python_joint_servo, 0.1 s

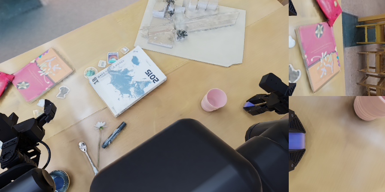R joints 80 -15 -55 -141 -7 38 56, 60 -490 25, 23 11 -97, 42 -91 0, 29. L joints 2 8 6 -146 -1 83 -15, 485 234 138, 81 -11 -57, -13 -99 0, 108. Camera 116 -4 783, 27 -17 -95, -54 -84 0
right.servo_j([1.405, -0.255, -0.964, -2.454, -0.123, 0.656, 0.970])
right.gripper.move(0.029)
left.servo_j([0.037, 0.140, 0.102, -2.552, -0.018, 1.442, -0.270])
left.gripper.move(0.108)

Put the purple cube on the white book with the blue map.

right.servo_j([1.413, -0.249, -0.986, -2.469, -0.135, 0.664, 0.981])
right.gripper.move(0.013)
